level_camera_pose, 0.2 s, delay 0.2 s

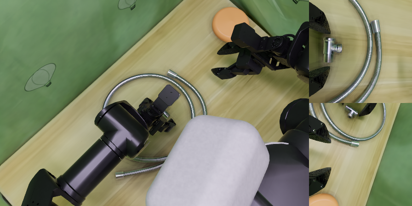R 192 983 346, -54 82 20, 35 0 94, 54. L 25 1104 211, 27 91 33, 73 3 -69, 71. Camera 1118, 0 98 21, 100 0 0
R548746336446582520535500594054 L506776303527591533573503431071

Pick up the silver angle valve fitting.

R548746336446582520535500594043 L506776303527590533572503431030
